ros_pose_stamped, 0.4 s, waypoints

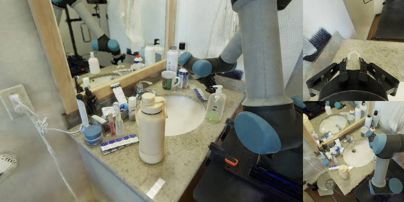R 361 -339 58, -51 -53 -67, -38 84 -38, 40. Camera 121 582 499, 53 -67 -51, -79 -62 0
pose: {position: {x: 0.3606, y: -0.3393, z: 0.0577}, orientation: {x: 0.120, y: -0.907, z: 0.251, w: 0.317}}
gripper: {position: 0.0403}

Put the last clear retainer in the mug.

pose: {position: {x: 0.3509, y: -0.3228, z: 0.0489}, orientation: {x: 0.298, y: -0.833, z: 0.149, w: 0.443}}
gripper: {position: 0.0354}
